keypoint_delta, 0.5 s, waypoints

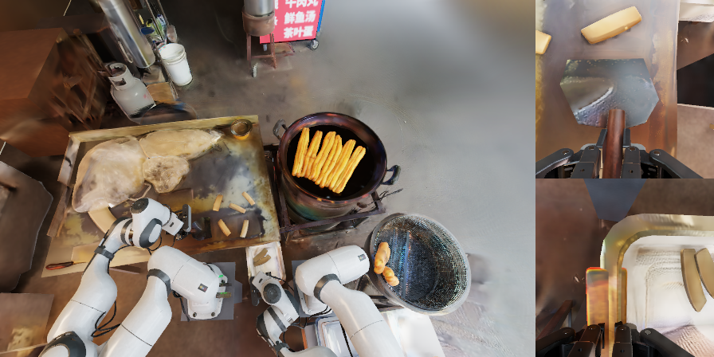R 10 1310 60, -2 99 13, -15 -13 98, 11. L -400 1138 297, 22 98 -2, 18 -6 -98, 20. Camera 1335, 0 89 46, 100 0 0

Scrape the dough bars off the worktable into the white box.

R500500500499499511502502489 L518506498475506518481503479
